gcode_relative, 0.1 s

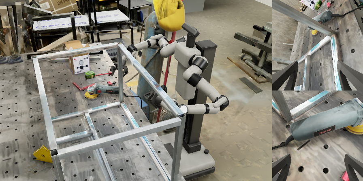R 447 -249 121, 55 60 -58, 74 -67 2, 82. L 374 183 184, 43 -86 -28, -58 -2 -82, 61. Camera 933 1493 1217, -28 -77 -56, -94 34 0

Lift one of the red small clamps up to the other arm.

T1 G91 G1 X3.7 Y-2.5 Z0.0 A2.8 B0.9 C-4.6 S80.3
T2 G91 G1 X2.8 Y-8.7 Z-1.9 A-1.6 B2.1 C-0.4 S60.0
